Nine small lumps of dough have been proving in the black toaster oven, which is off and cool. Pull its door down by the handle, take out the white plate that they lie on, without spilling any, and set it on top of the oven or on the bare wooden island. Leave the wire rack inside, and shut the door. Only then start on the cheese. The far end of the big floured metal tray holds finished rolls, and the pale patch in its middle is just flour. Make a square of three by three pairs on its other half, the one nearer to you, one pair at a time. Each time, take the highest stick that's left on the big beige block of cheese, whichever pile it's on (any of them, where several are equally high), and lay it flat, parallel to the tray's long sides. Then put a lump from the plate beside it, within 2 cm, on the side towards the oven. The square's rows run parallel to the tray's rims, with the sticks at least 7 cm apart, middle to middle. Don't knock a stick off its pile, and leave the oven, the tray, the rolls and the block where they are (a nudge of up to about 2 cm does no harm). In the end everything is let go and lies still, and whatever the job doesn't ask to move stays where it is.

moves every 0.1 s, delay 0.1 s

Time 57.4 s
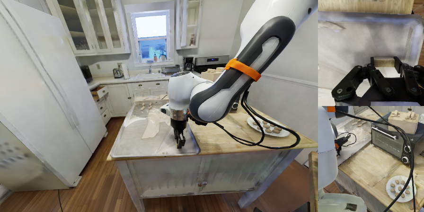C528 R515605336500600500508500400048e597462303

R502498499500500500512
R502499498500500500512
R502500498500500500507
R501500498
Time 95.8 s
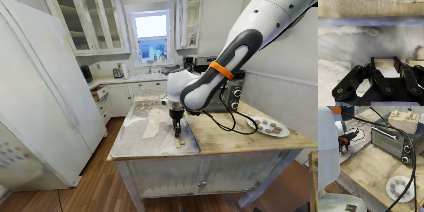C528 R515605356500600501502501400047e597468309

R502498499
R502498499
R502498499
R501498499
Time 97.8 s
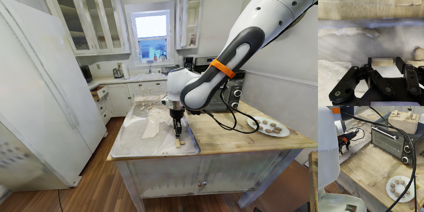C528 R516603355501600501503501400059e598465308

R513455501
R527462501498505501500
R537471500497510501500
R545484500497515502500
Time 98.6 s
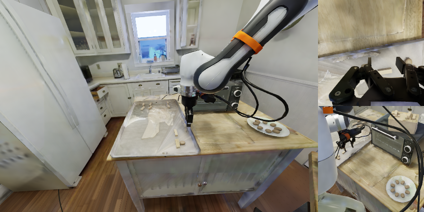C528 R536590358503600500482501402059e610454300

R544499503500521503500
R544498504500521504500
R543498504500521504500
R543498505500521504500
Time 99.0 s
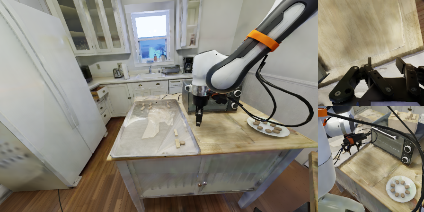C528 R550590358503600500462501408059e615450296

R543498505501520503500
R542498505501520503500
R542498505501520504500
R542498506501521504500
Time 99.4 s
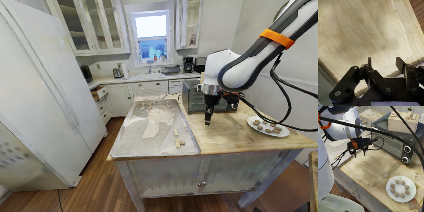C528 R564591359504600499444501417059e620447293

R542498507501521504500
R542498507501521503500
R541498507501521503500
R541498507502521503500
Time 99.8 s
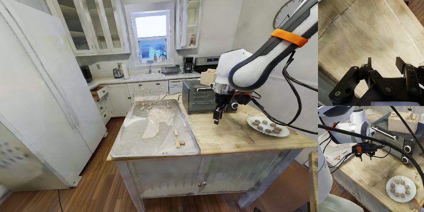C528 R579591360503600499429501430059e624445290

R541498508502520504500
R542499508502520504500
R542499509502521503500
R542499509502521503500
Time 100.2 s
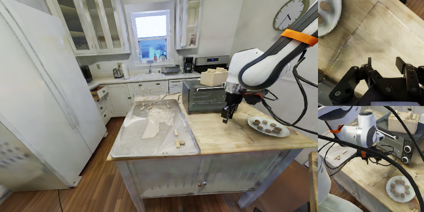C528 R593592361503600499416502446059e628444287

R541499510502521503500
R542499510502520503500
R542499510502520503500
R542499511502521503500
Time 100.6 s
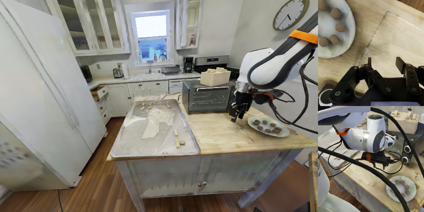C528 R607592362502600498407502464059e631443286

R542499511502521502500
R543499511502521502500
R543500512503520502500
R544500512503520502500
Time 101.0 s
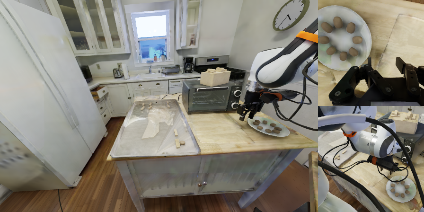C528 R620593363502600498401502483059e634443286

R544500512503520502500
R544500512502520502500
R544500513502521502500
R531500512502515502500
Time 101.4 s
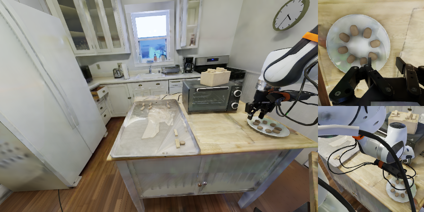C528 R632593364502600498400502501059e637443286

R529501512502513502500
R526501513502511501500
R526502513503510501500
R520502513502507501500
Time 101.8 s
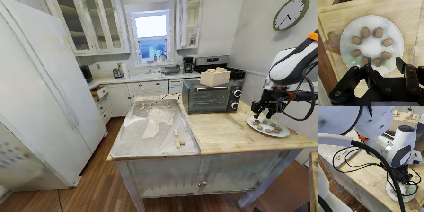C528 R642593364501600498401501515059e639443286

R519503514502505501500
R517503514502503501500
R516503514
R516503515
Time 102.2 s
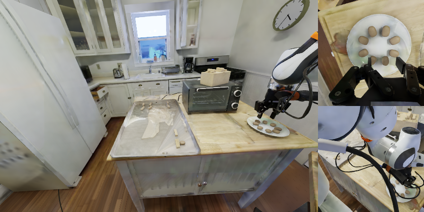C528 R646593364501600498402501519059e640443286

R516504515
R516504515
R516504516
R515504516
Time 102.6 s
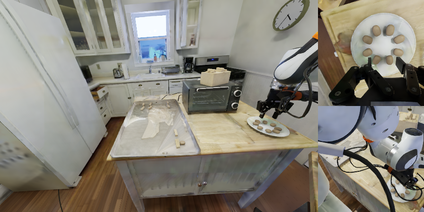C528 R649593364501600498402501520059e640443286

R512504516
R510504515
R508504515
R507503515
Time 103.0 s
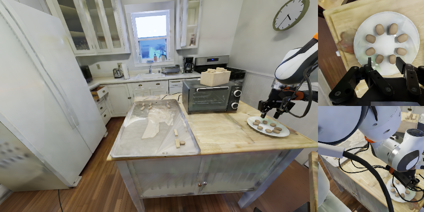C528 R651593365501600498402501520059e640443287

R507503515
R507503515
R506503513
R504503509
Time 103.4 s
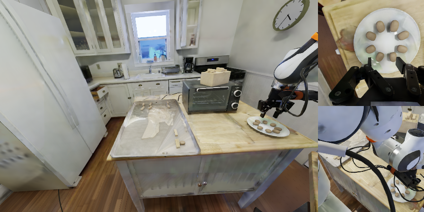C528 R652593367500600500402500519059e641443288

R502503505
hold
hold
R499498498
